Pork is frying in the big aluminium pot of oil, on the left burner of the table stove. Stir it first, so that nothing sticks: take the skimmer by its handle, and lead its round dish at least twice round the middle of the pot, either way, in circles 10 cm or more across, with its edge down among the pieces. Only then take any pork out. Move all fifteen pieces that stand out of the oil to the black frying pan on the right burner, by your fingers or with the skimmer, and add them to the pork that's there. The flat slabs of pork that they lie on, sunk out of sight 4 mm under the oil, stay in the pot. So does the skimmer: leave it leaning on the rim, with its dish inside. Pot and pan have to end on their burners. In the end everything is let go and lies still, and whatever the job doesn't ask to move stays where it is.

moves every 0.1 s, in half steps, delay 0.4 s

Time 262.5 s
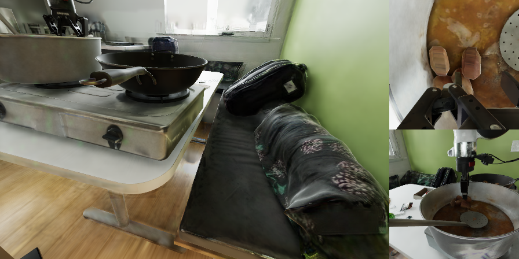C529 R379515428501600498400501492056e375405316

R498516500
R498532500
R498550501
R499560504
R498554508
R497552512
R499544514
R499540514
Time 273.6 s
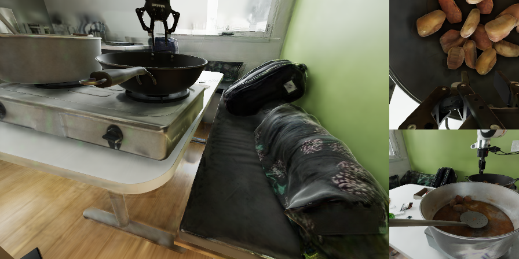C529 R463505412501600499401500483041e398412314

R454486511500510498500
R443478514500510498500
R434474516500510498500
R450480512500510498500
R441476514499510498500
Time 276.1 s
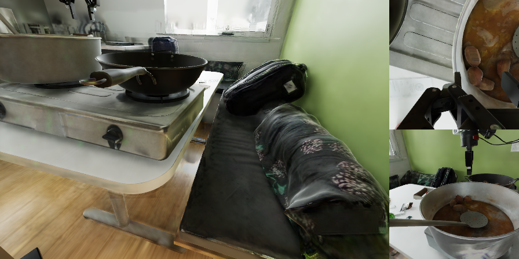C529 R393493426499600496400498496057e376402311

R450574541504510493500
R470554538506508493500
R474548539506506493505
R476544537506506491505
R476542537506506491500
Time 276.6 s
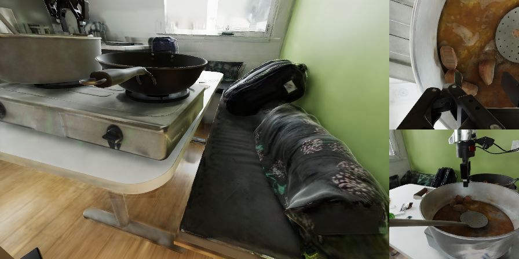C529 R380505428498600495400498500057e374404314

R481534534506506493500
R490536532506506493500
R498534531506506493500
R501534529508504494500
R501534529508504494500
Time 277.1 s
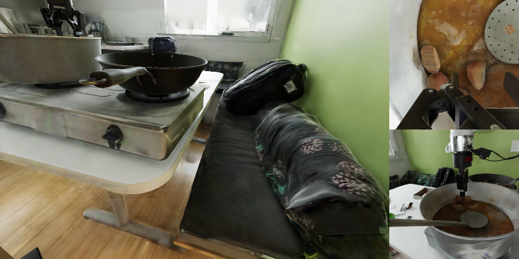C529 R374512430498600495400498501062e374406318

R501532529506504493500
R501530529506504493500
R501528529506504493500
R501528529506502493500
R501522527506502493500
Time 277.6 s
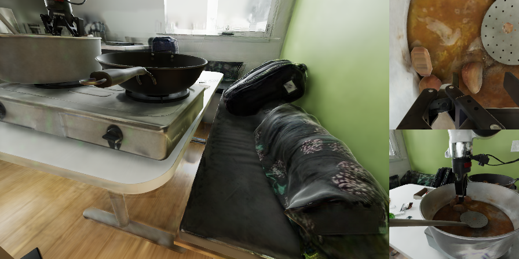C529 R372517430498600495400498502062e374407320

R503516528506504493500
R505512528506504493500
R505510528508504494500
R505510528508504494500
R506510526506502493500
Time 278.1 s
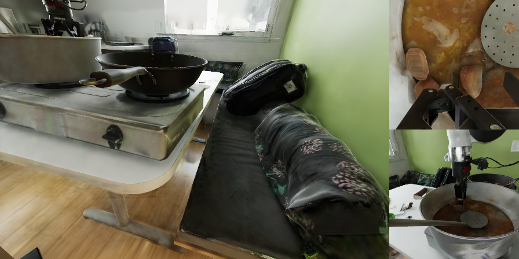C529 R371519430498600495400498502062e374408321

R505510522503502495500
R502508515
R503504513
R506498510
R504496507
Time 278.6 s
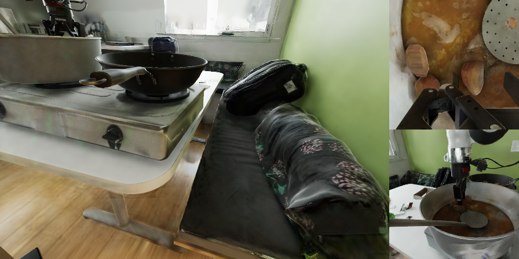C529 R372520432500600497400500503062e374408322

R503496503
hold
hold
R499500496
R499500496
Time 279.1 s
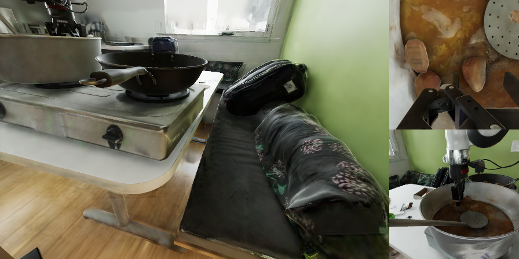C529 R372521434501600498400501504062e374409323

R501500496
R501500496
R501500496
R501500496
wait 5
R498508501
R493518502
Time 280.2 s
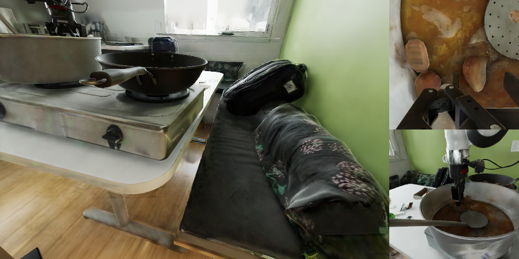C529 R372521434501600498400501504062e374410323

R493536502502500500495
R493546504502500499495
R495544505
R496542507
R496536507
R499532506506502500500
R499528506506504500500
R497524503506504500500
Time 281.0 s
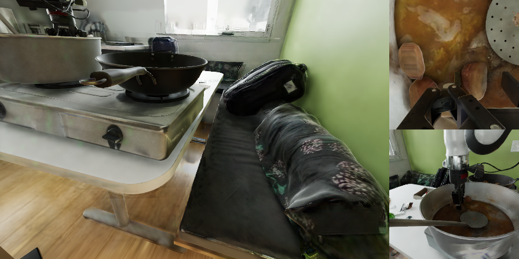C529 R371527433501600496400501502057e375411325

R497522503506504500500
R497522503506504500500
R498516501506502500460
R498508501506502500460
R500508502506504500460
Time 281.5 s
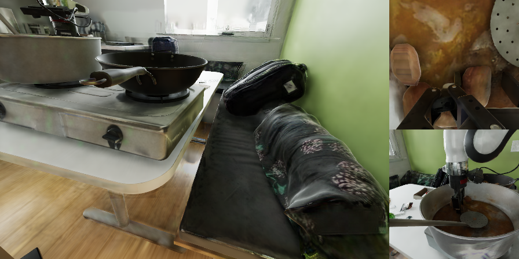C529 R372531434501600496400501502057e375413327

R506510500504504499460
R507510498504504499467
R507510498504504499472
R507510498504504499472
R507510498504504499472
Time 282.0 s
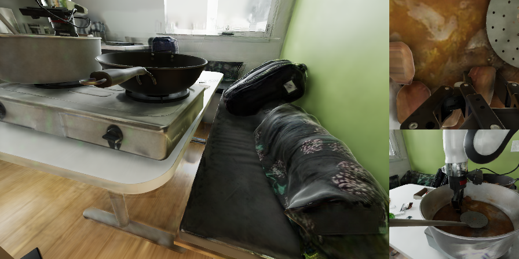C529 R370531434501600496400501501028e375413327

R507510498504504499490
R507510498504504499490
R507464498504504499490
R507416498504504499490
R519372488504500499490
R527338476502496500490
R539338458501490502490
R551352445500486506490
R557386436499484506490
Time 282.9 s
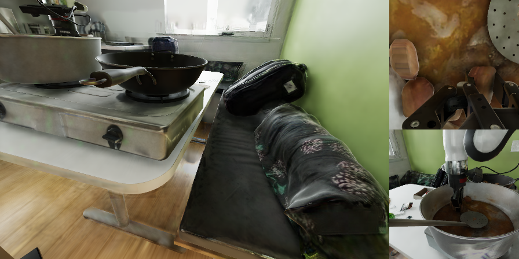C529 R372525435502600498400502502028e374411325

R560414433499484506490
R556438432498486508490
R553450431498486508490
R533464442499490506490
R535468443500490506490
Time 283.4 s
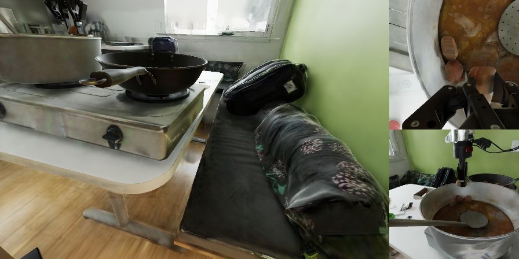C529 R385499430504600499400504496028e373403313

R537468441500488506490
R525474451500490506490
R534476447500490506490
R541478442500490506490
R551486437500488506490
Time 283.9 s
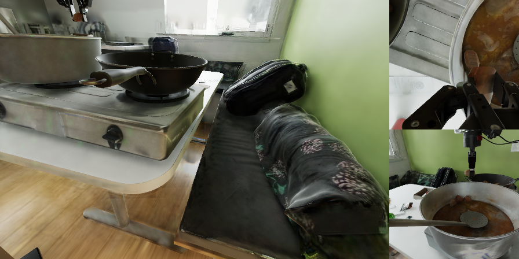C529 R396492422504600498401503489028e373399306

R558490432500488506490
R558498432500488506490
R556506432500488506490
R552516435503488505490
R551522438503488505490
